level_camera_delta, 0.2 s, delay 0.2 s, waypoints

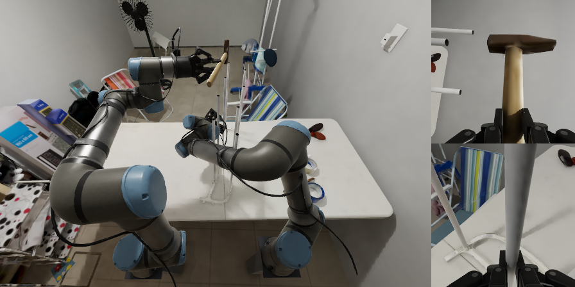R 46 797 774, 62 62 48, 62 0 -79, 12. L 5 338 675, 95 9 31, 6 -99 11, 25. Camera 970, -1 78 63, 100 1 0

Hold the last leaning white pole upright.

R500499500499500499524 L498500499500500500476
